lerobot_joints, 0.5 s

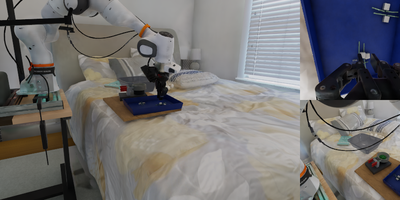R joints -38 52 4 -81 15 125 -43, 599 -340 82, 6 30 -95, 4 95 30, 24. Camera 164 -1309 344, 35 90 -25, 93 -36 0
{"j1.pos": -37.8, "j2.pos": 52.2, "j3.pos": 4.1, "j4.pos": -81.4, "j5.pos": 15.4, "j6.pos": 125.5, "j7.pos": -42.6, "grip.pos": 27}

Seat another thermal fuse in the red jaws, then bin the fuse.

{"j1.pos": -37.5, "j2.pos": 53.4, "j3.pos": 4.1, "j4.pos": -79.9, "j5.pos": 15.3, "j6.pos": 125.1, "j7.pos": -42.7, "grip.pos": 27}
